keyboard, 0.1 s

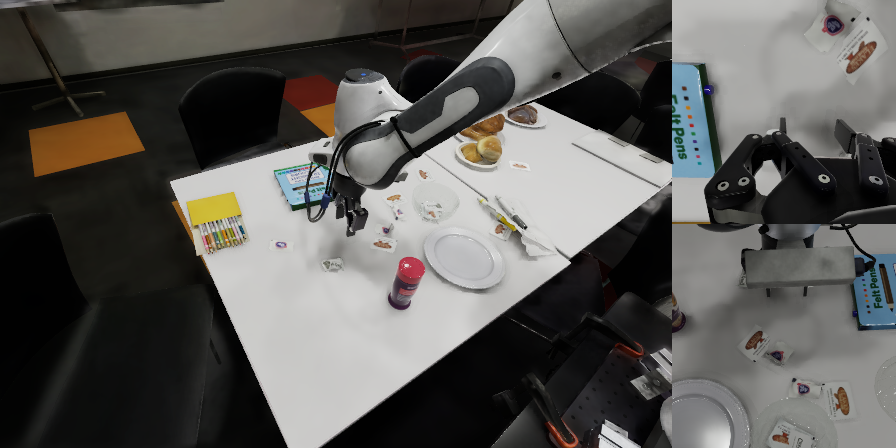R 61 559 548, 0 100 -1, 39 -1 -92, 61. Camera 601, 5 71 70, 100 -7 0

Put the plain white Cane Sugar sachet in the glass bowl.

> a4 r3 s13 e1 x1
